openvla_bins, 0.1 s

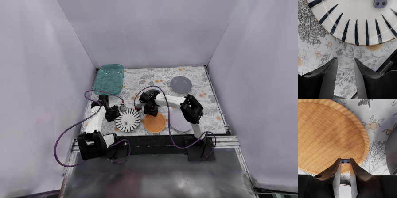R 40 124 972, -12 55 83, 5 -83 55, 15. L -270 144 926, 24 36 90, 42 80 -43, 29. Camera 941, -2 -51 -86

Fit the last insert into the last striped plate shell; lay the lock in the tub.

131 123 122 126 117 137 0 138 130 129 131 129 127 80
